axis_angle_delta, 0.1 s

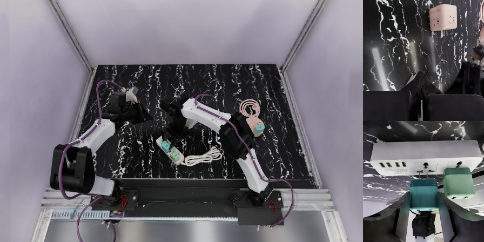R 224 77 79, -21 19 -96, -72 -69 2, 41. L 338 162 120, 56 -57 -60, -13 -77 62, 0. Camera -161 1 955, 50 2 -87, 1 -100 -2

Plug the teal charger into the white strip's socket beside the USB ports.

right position: -0.1 -0.4 0.3; rotation: -0.20 -0.97 -0.15 0.8; gripper: 2.5
left position: 0.0 0.0 0.0; rotation: -0.55 0.14 -0.82 0.1
